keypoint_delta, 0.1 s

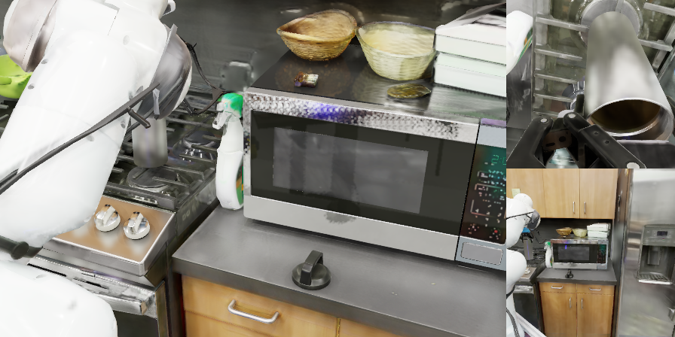R -226 505 1290, 6 96 29, -98 0 21, 75. Camera 780, 0 47 88, 100 0 0

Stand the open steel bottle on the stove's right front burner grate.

R496504504460499514538499493
